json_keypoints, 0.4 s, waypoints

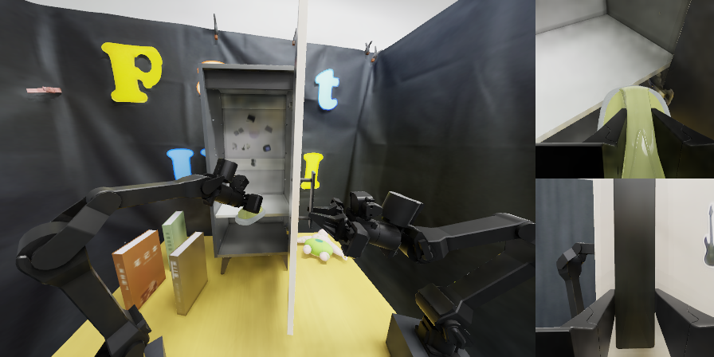R 81 -51 489, 23 94 27, 97 -24 0, 28. L 328 109 421, 67 -54 -50, -62 -78 0, 14. Camera -264 93 656, 97 -9 -22, -10 -100 0
{"right": {"points": [53.1, -163.5, 457.0, 57.3, -45.5, 489.0, 104.0, -57.0, 489.1]}, "left": {"points": [247.0, 173.6, 481.6, 317.4, 95.7, 421.1, 338.6, 122.1, 421.1]}}

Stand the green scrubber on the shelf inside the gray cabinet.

{"right": {"points": [52.3, -163.0, 456.3, 57.5, -45.3, 487.9, 100.2, -55.5, 488.3]}, "left": {"points": [249.7, 173.7, 495.6, 324.5, 101.6, 434.7, 337.0, 117.3, 434.8]}}
